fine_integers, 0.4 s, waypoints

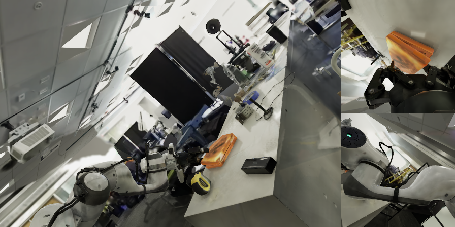R 749 350 52, 62 -48 -62, 6 81 -58, 84. Camera 200 -521 405, 56 83 -6, 53 -41 -74
74946,34979,5179,-1955,23581,-7755,8416

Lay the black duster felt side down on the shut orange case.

74773,37078,6114,-1993,23585,-7920,8395
